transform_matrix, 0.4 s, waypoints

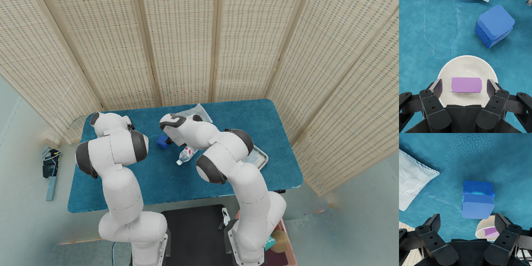R 560 154 101, 26 54 -80, -92 39 -4, 81. L 553 358 99, 21 -38 -90, -89 -46 -1, 68. Camera -158 12 1217, 55 -4 -84, -5 -100 1
right matrix: -0.292 -0.920 0.260 0.560 -0.750 0.389 0.535 0.154 -0.594 -0.038 -0.804 0.101; gripper: 0.081
left matrix: 0.417 -0.885 0.206 0.553 -0.801 -0.465 -0.377 0.358 0.430 -0.008 -0.903 0.099; gripper: 0.068

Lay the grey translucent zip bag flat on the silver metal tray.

right matrix: -0.190 -0.956 0.222 0.590 -0.816 0.280 0.506 0.136 -0.546 -0.085 -0.833 0.143; gripper: 0.068
left matrix: 0.419 -0.890 0.180 0.558 -0.818 -0.456 -0.350 0.347 0.394 0.000 -0.919 0.114
